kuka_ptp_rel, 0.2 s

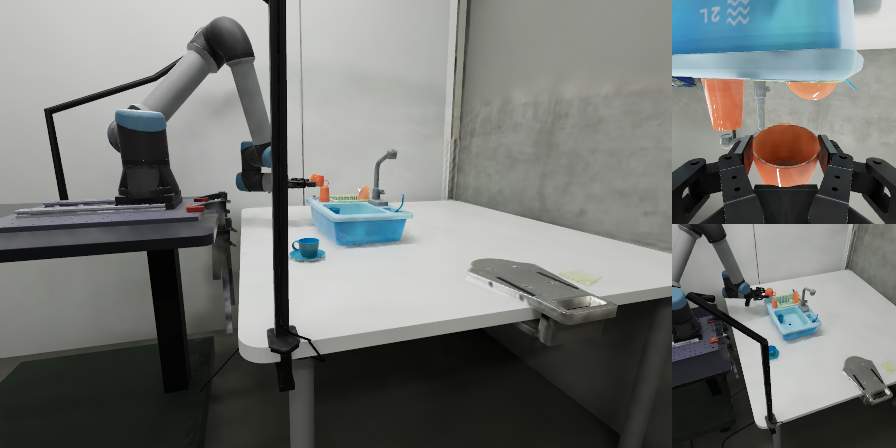R joints -154 -48 122 -74 -221 0, 520 195 161, 92 -39 0, 39 92 0, 53. Camera 254 -1027 290, 27 94 -23, 96 -28 1

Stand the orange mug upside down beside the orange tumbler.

PTP_REL {A1 0.00, A2 1.81, A3 -0.35, A4 -1.46, A5 0.00, A6 0.00}
GRIP(13.5)
